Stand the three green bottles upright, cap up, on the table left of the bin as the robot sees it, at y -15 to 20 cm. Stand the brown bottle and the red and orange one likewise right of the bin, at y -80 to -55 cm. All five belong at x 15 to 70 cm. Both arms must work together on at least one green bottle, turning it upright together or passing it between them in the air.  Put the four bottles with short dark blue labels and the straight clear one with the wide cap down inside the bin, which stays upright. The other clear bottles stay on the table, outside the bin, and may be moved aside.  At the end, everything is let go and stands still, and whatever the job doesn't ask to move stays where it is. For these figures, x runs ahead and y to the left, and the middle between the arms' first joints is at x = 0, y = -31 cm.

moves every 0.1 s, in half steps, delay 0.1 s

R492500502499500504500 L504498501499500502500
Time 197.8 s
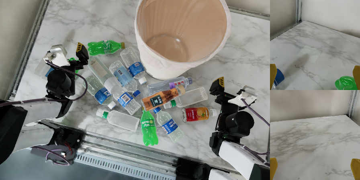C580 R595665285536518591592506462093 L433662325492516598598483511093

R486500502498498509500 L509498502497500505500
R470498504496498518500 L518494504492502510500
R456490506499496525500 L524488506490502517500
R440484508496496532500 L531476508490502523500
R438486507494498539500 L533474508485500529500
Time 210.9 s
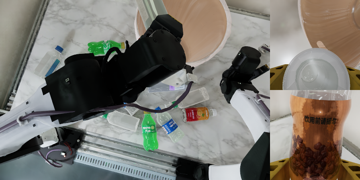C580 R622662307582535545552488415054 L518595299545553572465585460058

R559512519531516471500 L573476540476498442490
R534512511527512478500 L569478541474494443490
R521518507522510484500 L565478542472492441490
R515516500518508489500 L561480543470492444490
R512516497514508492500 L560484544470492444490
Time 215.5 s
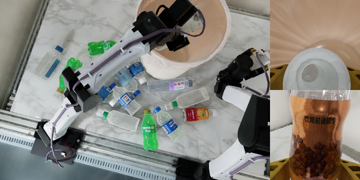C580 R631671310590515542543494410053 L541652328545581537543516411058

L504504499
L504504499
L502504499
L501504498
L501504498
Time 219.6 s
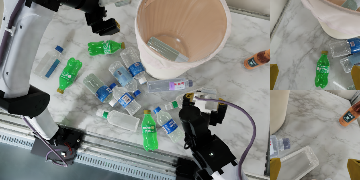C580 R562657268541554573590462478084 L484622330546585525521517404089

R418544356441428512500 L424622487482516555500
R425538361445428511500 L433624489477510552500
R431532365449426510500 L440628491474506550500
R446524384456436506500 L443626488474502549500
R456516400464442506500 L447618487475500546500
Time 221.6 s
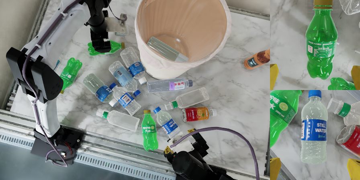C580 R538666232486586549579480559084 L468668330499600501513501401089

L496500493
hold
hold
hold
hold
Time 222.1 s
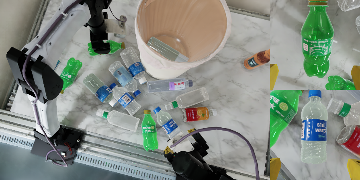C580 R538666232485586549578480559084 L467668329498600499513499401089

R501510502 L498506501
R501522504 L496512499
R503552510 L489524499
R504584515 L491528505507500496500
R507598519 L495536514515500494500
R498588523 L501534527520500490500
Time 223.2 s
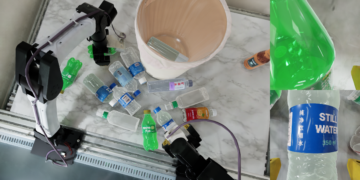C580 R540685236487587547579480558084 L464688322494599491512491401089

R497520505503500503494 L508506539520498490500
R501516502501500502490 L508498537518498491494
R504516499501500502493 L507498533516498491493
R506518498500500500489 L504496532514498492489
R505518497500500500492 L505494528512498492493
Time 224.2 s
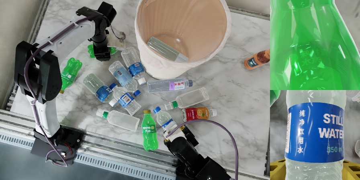C580 R539688237485586549578480559054 L464691326496600498512499401059

R499470496500502500494 L503486505503500495494
R500438494501504502504 L503474505503500495494
R500408494499508502500 L503462505503498495494
R500396500500520508500 L505438505503500495504
R508408498498534509500 L505414503
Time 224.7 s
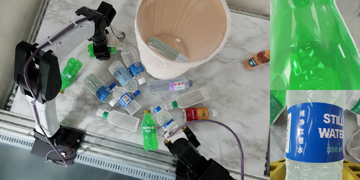C580 R538679237483585549579482558054 L464691327496600499512499401056

R517440493498536507500 L505402519514494496500
R521458494497534503500 L502400529522486496500
R524474498498526501500 L494412547534476497500
R519480501501518498500 L489424567543466499500
R515484502503512497500 L488438578549462497500
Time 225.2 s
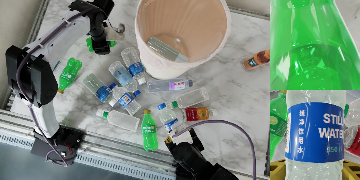C580 R537670237484585550588489547054 L465680331499600508516508402056

R513484503503510497500 L487448582549462497500
R511484503503508497500 L487458568541468497500
R511482503503506497500 L491460558534474497500
R507484504503504497500 L494462541526480497500
R505488503 L496462530522486498500
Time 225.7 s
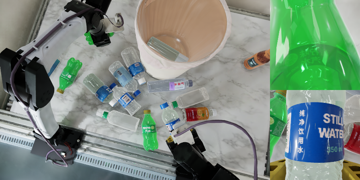C580 R539668237487585551589488543054 L464677341498597526531525408056

R504496501 L496462522518488499500
L495464520516490500500
L496464518514492498500
L498466515512492499500
L497468513510494499500
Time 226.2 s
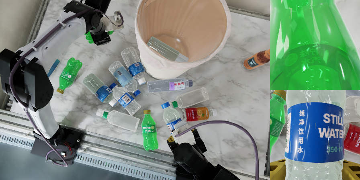C580 R539668237488585552590487542054 L464676343497595530534529411056

L499478511508496500500
L500488508
L502492508
L503494505
L503494503
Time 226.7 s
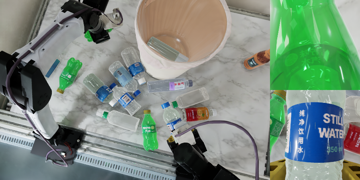C580 R539668237488585552590487542054 L463673344496594533536532413056

L505496503
L505496503
L503496503
L503496503
hold
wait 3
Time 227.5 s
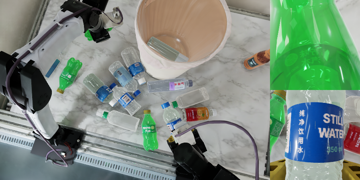C580 R539668237488585552589486543054 L463672344496594534536533413056

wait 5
R497496503503496497500 L500502506504496499500
R497490505505492495500 L500500515508494498500
R495476514508480485500 L497496536521482494500
R493462521514468475500 L492496554530472490500
R494448531519452462500 L486494578545458484500
R497444536521440449500 L478492595556450479500
R500436539523432438500 L473482609566442470500
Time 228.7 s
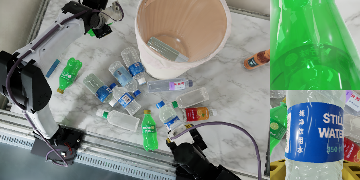C580 R537661240486582556579475556054 L464671353497588547547543423056

R503432541523430432500 L470472620573438464500
R503430543524430427500 L471466622577438454500
R506428544525430425500 L472468619580440449500
R507424548525432423500 L471484609577444446500
R505418550525434423500 L472500603574450443500
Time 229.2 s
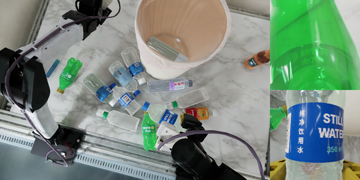C580 R533645249488576564534443575054 L461663373494562579578552465056

R501406558523438423500 L469516593571456439500
R498398563523440425500 L467518584572462437500
R495382572525450437500 L467514569570468438500
R494376576523460448500 L470512558566476439500
R492372585520476476500 L474520540557482449500
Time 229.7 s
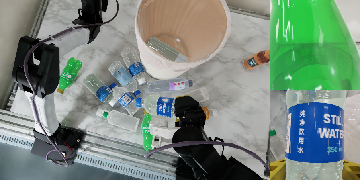C580 R530622262491568573483427566054 L458662389490528595596528502056

R489374588518490497500 L474528528549488458500
R487396590510502520500 L479540516534492472500
R481414590504508536500 L484550509522494482500
R486448595498512538500 L486550504513496488500
R491470598495516535500 L488550503508496492500
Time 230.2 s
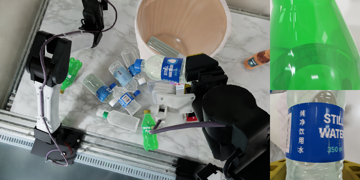C580 R530595282489555583488417554054 L456666394489510599599508510056

R500498608492516523500 L488544501507496494500
R505514619492518515500 L488538501505496495500
R515542624488516503500 L488534501503496497500
R519564625484514496500 L488532501
R521588615478510489500 L488534501
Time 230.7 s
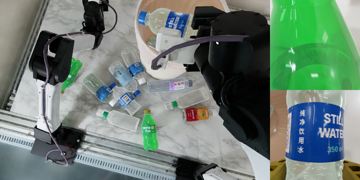C580 R533593305496555583502417555054 L456668394489508599599506511056

R519602607475504484500 L488534501
R516608583473500484500 L488534501
R514608567471496485500 L490522501
R513606542469496492500 L494506500
R510602530470496496500 L498494501
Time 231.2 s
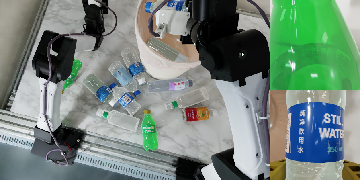C580 R538610324506566575497425566054 L455673394487508599599506512056

R506608515466494497500 L502494499
R502612508462494498500
R498618501461492500500
R497622495459492501500
R496626486457492501500
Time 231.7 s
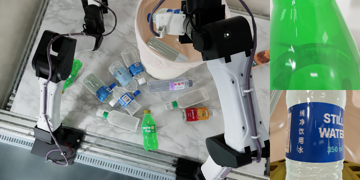C580 R540626327507577563494437577054 L454672394487507599599505513056

R495632483453492502500
R492640477451490503500
R488640472449490503500
R485630469454490506500
R482624465454490506500
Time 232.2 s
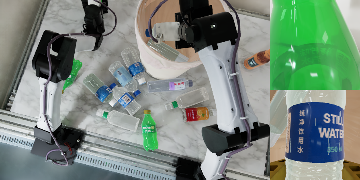C580 R540643326505588547490453588054 L454672394487507599599505513056

R486616471460494505500
R492612477463496502500
R496600478467498501500
R498588478471498502500
R500570477476500502500
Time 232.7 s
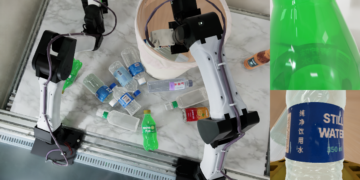C580 R538656325503593536488465593054 L454672394487507599599505513056

R500558477478500502500
R499552480480500501500
R499552480480500501500
R499550480480500501500
R501548479482500503500
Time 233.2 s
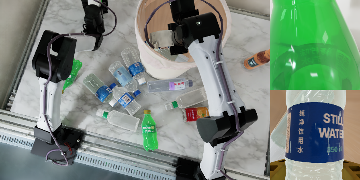C580 R538658325503594534487467594054 L454672394487507599599505513056

R500540484484500502500
R500526485488500501500
R502514491494500500500
R500504494
hold
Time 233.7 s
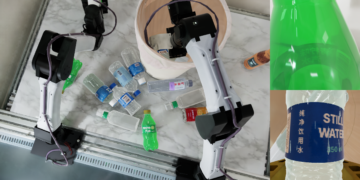C580 R537664323502596527487474596054 L454672394487507599599505513056

hold
hold
hold
R502496499
R501494502
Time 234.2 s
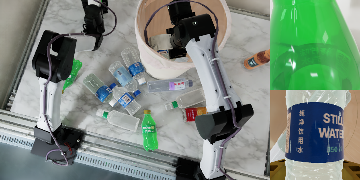C580 R538664322502597526487475596054 L454672394487507599599505513056

R501492502
R501492502
R501492502502500499524 L500504500
R501492502502500501524 L500508500
R501492502502500501515 L500510500
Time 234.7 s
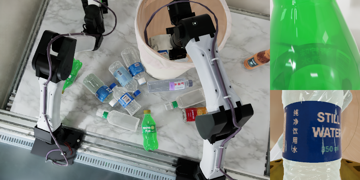C580 R538665322502597526487475596069 L454673394487507599599505513056

R501492502 L500512500
R501480502504500501500 L500514500
R501468502507500502500 L500514500
R499438504516502506500 L500514500500500500534
R498406509523506510500 L500512500500500500534
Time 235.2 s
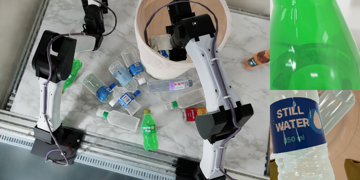C580 R538664322502597526487475596077 L454673394487507599599505513063

R496366516535508515500 L500512500500500500520
R493342521545508521500 L500512500
R492322523552504523500 L502508491
R490312523556498524500 L503504481
R487306522558494524500 L504492455
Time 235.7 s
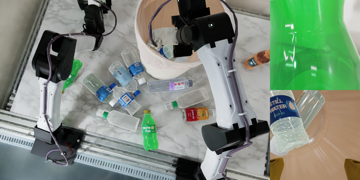C580 R538644323497591542491458590077 L454673394487507599599505513089

R487304520560490523500 L504478431
R493308504558490522500 L513446401501500498500
R502310491556492522500 L520392391509500494500
R518324466547500529500 L519370379502500485500
R530336449539508537500 L513380370488498480500
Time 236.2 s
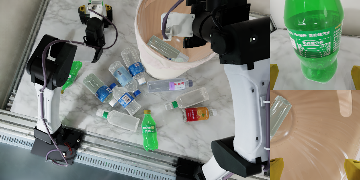C580 R538615322487575565496434575077 L456676377488516598599510510089

R543370428521522548500 L502424371467498478500
R548406419507532558500 L495472375451496478500
R548460419487542566500 L488516379438496479500
R548500417472550574500 L483546374429496482500
R542528426463556576476 L481558366422494480500
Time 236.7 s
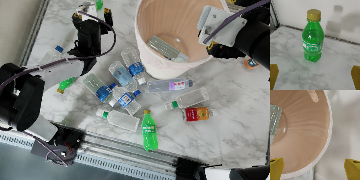C580 R551595307483565574528431567077 L459657357493531595599494509089

R536544432457562578476 L483558360421494478500
R530550442456566576485 L485554353418492472500
R527556445456568574500 L486544348419488470500
R526560450455572570500 L485530345418480466500
R524560452454574568500 L485520338416474465500
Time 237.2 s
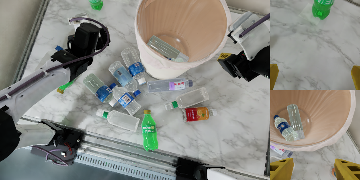C580 R561607294484578560577471558052 L456663336496567574597484519089

R521560455456576566500 L483518329412466466500
R521562455455578564500 L479518321409460469500
R521564455454582560500 L476518318410452475500
R522564457455582556500 L476514320412448480500
R522568457454584552500 L477508338420450486500
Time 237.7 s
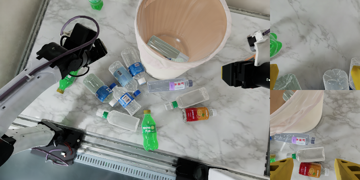C580 R569622284481589542598514514052 L455666313501593537585480548089

R523570456453584550500 L480502356430454492500
R523572456453586548500 L482500381441464497500
R525574456452586544500 L482502401452472500500
R525580454449586541500 L486502425463482502500
R525584456446586539500 L486502442472490503500
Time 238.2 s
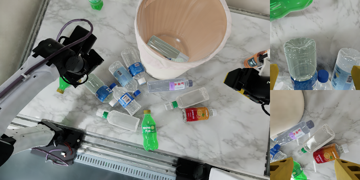C580 R577639275476594523583532455052 L454667297504599510571490570089

R527592453444584538500 L487500452476494504500
R529602453440584537500 L488498456480498503500
R528606451439580535500 L487498458481498505500
R529602453442576532500 L487498460481500505500
R524586460451566526500 L486498464483500505500
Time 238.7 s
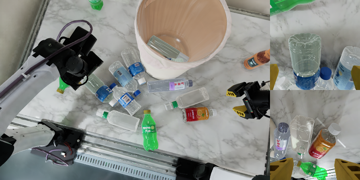C580 R584657263465594504541519411052 L454667295504600506568493573089

R521574470460556521500 L488500470486500504500
R511554480471542516500 L490502478491500505500
R505542486476530513500 L492502486495500503500
R498526494484520510500 L495502491
R495516497490512509500 L497502497
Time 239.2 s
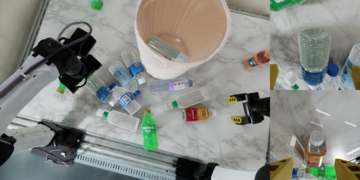C580 R588668257458590496513502401052 L452667291502600499568499573089

R493512498492508508500 L499502498
R493510496492506508500
R491510496492506510500
R491510496494504510500
R491508496494504508500
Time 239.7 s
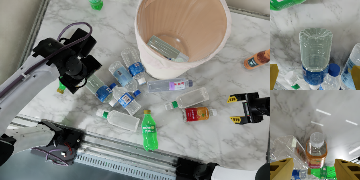C580 R589669257457590496510500400052 L452667290502600499568499573089

R493504496495502505500
R495500497
R495500497
R497498497
R497498497
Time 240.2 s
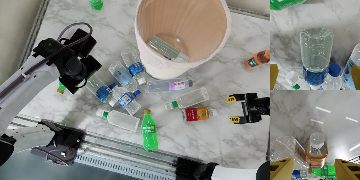C580 R588670257455589495509499400052 L452667290502600499568500573089

R497498497
R497498497
hold
hold
hold
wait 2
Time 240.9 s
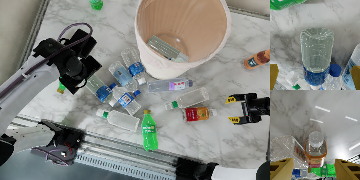C580 R588670256454589494509498400052 L452667290502600499568500573089

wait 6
R496510499 L502508501
R489518497 L504520499
R478542494 L506536498
R470558498 L508546500
R469566506509500495500 L510552506
R474564517512500492500 L508556508
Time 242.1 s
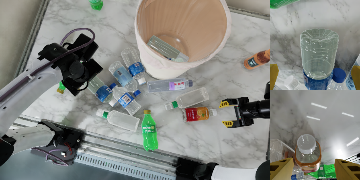C580 R583677252451586489509492401052 L452672289501600498569500573089

R482556526516502491500 L507560511
R485550529516502491500 L507564511
R489542528514502492500 L507566511
R492534525512502492500 L507564511
R498522523513502494495 L505554509
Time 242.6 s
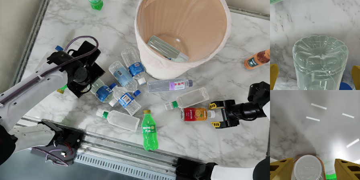C580 R577687252452587490509493401052 L453682289502600500568499573089

R501516520511502495495 L505546509
R503510518509502495493 L504534507498502501496
R504506515507502496495 L503524505
R502504514508500498493 L501518504497502503490
R501504512508500498495 L498516501497502503492
